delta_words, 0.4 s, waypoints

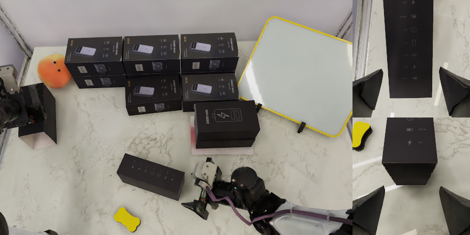R 24 796 194, -88 36 30, 32 0 95, 84. L -445 725 390, -13 77 62, 98 -1 22, 86. Camera 850, -2 89 47, 100 2 0

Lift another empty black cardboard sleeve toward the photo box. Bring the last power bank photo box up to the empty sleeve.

R left 18 away 5 cw 1 L left 5 down 8 away 11 tipaway 1 tipleft 1 open 1
